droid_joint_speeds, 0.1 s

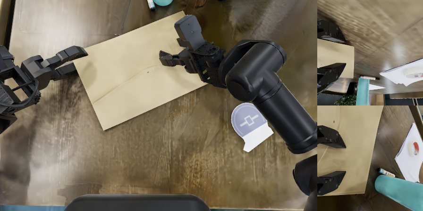R joints -31 -38 37 -107 -58 63 -10, 526 -100 16, 49 38 -78, 61 -79 0, 61. L joints 0 25 8 -99 121 51 44, 483 171 34, 52 -63 -58, 36 -45 82, 55. Camera 152 -15 860, 22 -5 -97, -1 -100 5

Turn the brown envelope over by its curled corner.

[0.00, 0.00, 0.00, 0.00, 0.00, 0.00, 0.00, 0.45, -0.05, -0.05, -0.05, 0.00, -0.03, -0.04, 0.03, 0.48]
